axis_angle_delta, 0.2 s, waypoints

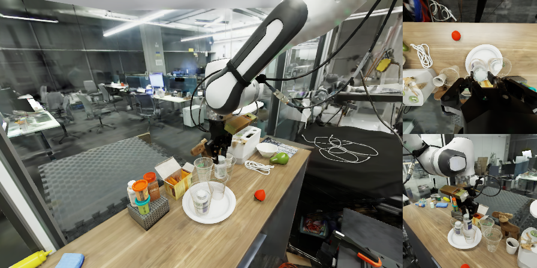R 598 -50 199, 0 -2 -100, -1 100 -2, 40. Camera 267 383 541, 64 -66 -40, -73 -68 -5

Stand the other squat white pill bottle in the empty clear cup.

position: 1.7 0.0 -7.6; rotation: 0.77 0.22 0.60 1.3; gripper: 0.0
